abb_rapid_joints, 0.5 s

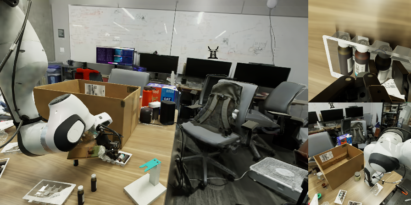R joints 35 54 -27 -131 21 202 0, 578 -42 21, 45 -33 -83, 7 94 -34, 21. Camera 27 -302 449, 95 17 -27, 20 -97 9
MoveAbsJ [35.5,53.6,-26.8,-131.1,21.0,202.2,-0.4], vmax, fine, tool0;
g_MoveTo 21.2;

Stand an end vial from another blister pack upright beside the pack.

MoveAbsJ [35.4,53.1,-26.8,-131.8,20.2,202.5,-0.3], vmax, fine, tool0;
g_MoveTo 0.0;
